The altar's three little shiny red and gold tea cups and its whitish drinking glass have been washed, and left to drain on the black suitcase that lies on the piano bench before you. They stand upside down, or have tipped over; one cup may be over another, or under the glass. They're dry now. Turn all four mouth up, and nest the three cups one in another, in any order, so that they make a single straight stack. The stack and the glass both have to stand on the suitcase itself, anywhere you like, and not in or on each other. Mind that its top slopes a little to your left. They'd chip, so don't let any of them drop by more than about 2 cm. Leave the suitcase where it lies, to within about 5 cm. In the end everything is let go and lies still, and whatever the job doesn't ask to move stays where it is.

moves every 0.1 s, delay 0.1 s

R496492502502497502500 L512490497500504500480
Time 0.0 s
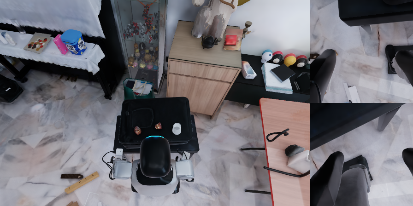C558 R549828323512587548593508464069e539744287 L427823327483589543598520499070e449740291

R492483504504495504500 L524480494500507499480
R485469513508490507500 L542462507503513498489
R478459522511487510500 L550453521505517497500
R474456521512485512500 L552452518504520497500
R472455520512485512500 L551454513503521498500
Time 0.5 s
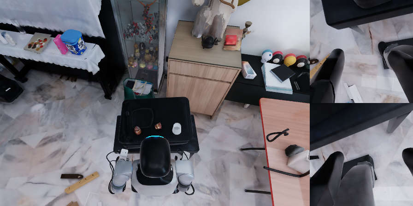C558 R544817324496583556596519478069e538743272 L443811326494589544597517480051e449739271

R473456518512485512500 L548456513503521498500
R474456516511485512500 L547458512502521498500
R475457514511485512500 L544461512502521498500
R474457514511485513500 L543462512501520499500
R475458513511486513500 L541464515502520498500
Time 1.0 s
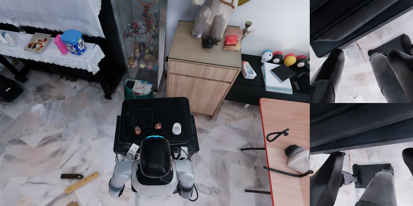C558 R533799331468571563593537505069e541740265 L463794332511588546586515451051e447738270

R475459511511486513500 L539466515501520498500
R475459510511486513500 L536470516501520498500
R475460510511486512500 L534471517501520498500
R481468508508489510500 L525479514500515499500
R486476507507492508500 L517486510500511499500
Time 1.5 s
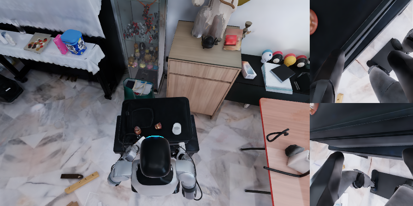C558 R522784334444555562581550529069e545740265 L478781341527587542568514428051e444739283

R489481505505494506500 L512491508500508499500
R490482505505495505500 L510491509500507499500
R491482505505495505500 L511490510500507499500
R493485505504496505500 L509492507500505499500
R493485504504496505500 L508492508500506499500
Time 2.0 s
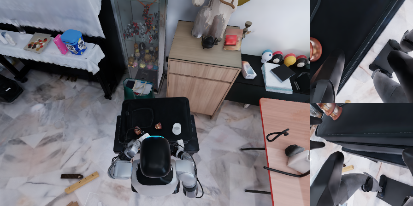C558 R519779336436548560575554537069e547740267 L483777344532586539560514421051e444738291

R492484504505495505500 L508491511501506498500
R491483505505494505500 L510490513501507498500
R491482506505494505500 L511490513501508498500
R491482505505495505500 L511490514501508498500
R493486503504496504500 L508492511501506498500
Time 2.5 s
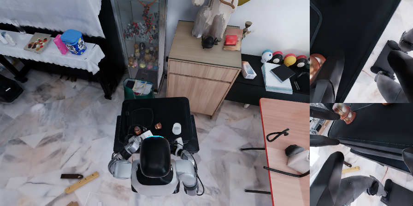C558 R515773338428540557568557546069e548740269 L487775349537586535550513415051e444736298

R493486503505496505500 L507492511501505498500
R493484504505495505500 L508490513501506498500
R492483505505495505500 L509489516502507498500
R492483505505495505500 L509490516502508498500
R491483504505495506500 L509490516501508498500
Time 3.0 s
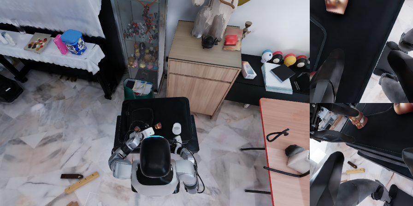C558 R511768339422533553561558554069e549741272 L490773353541586531542512410051e444733304

R493486504504496505500 L507490513501505498500
R494487503504496504500 L507491513501505498500
R494487503504496504500 L507491513502505498500
R494486503504496504500 L508489515502506498500
R494487504504496504500 L508490513502505497500
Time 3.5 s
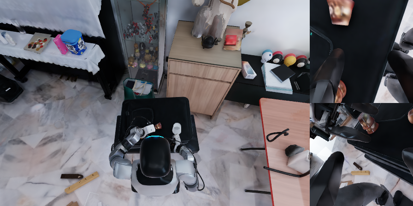C558 R508764340417526549554558560069e549741274 L492771358544586527533512407051e445731309

R495488503503496504500 L508490513502505497500
R496489503503497504500 L508490512502504497500
R496490502503498504500 L508489512502504497500
R496490503503498503500 L508490511502504497500
R496489503503498503500 L507490510502503498500
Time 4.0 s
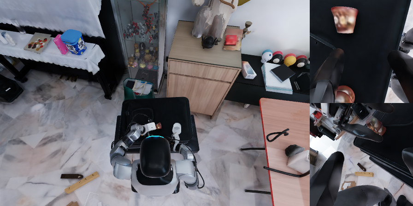C558 R506762341414522546550558564069e549741276 L494770361546585524527512405051e446729312

R497490503503498503500 L506490510502503498500
R498492502502498503500 L505491510502502497500
R498492502502498503500 L505491511502502497500
R498492502502499503500 L505491511502502497500
R498492502502499502500 L504490512502502497500
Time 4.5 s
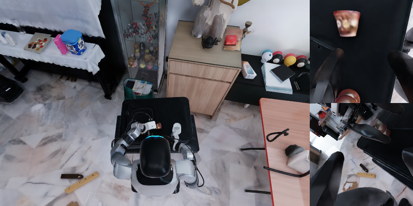C558 R505760341412520544546559566069e549742278 L494770363547585522524512404051e447728314

R498492502503499502500 L504491510502502497500
R498492502503498503500 L505491510502502497500
R498492503503498503500 L506490511502502497500
R498492503503499503500 L505490511502502497500
R498492503502499502500 L505490511502502497500
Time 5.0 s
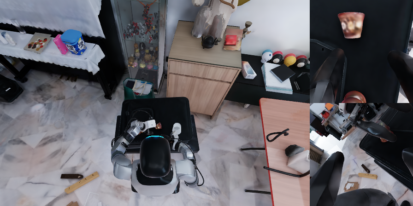C558 R504759341411517542544559568069e549742279 L494770365548585521522511403051e448726316

R498492502502499502500 L505491510502502497500
R499493502 L505490508502502498500
R500494501 L505490506502501498500
R500494501 L505490506502500497500
R500495502 L505490506502500497500
